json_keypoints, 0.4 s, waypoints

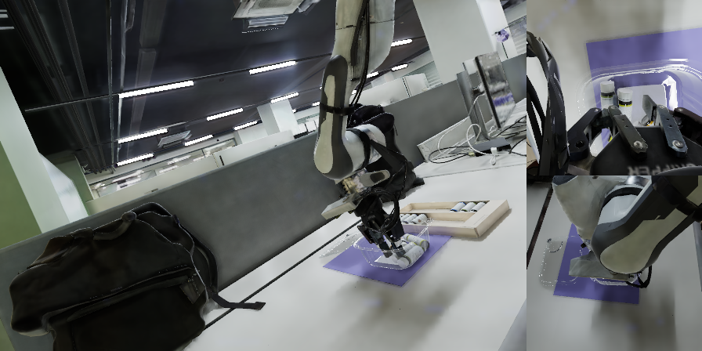R 516 26 27, -26 5 -97, 95 -14 -26, 37. Camera 70 572 362, 85 -52 -5, -50 -79 -37
{"arm": {"points": [546.8, 19.8, 143.0, 488.8, 30.2, 34.6, 543.2, 22.0, 19.7]}}

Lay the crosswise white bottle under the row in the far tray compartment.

{"arm": {"points": [536.2, 22.3, 141.8, 482.8, 32.1, 32.0, 530.1, 25.0, 19.5]}}
